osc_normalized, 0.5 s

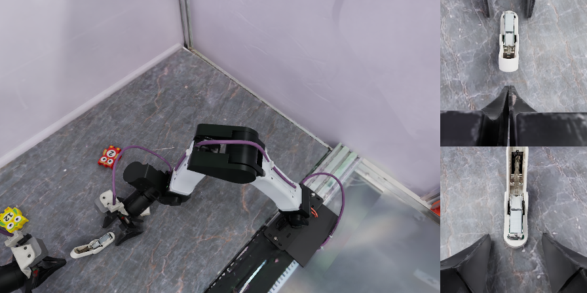R 327 83 22, 8 96 -25, 100 -7 2, 59. L 337 204 70, -8 -81 -58, -100 9 1, 0. Camera -1 8 805, 34 -36 -87, -72 -70 1

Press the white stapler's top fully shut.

[0.000, 0.009, -0.006, 0.004, 0.003, 0.005, -0.41, -0.003, 0.000, 0.003, 0.000, 0.000, 0.000, 1.00]
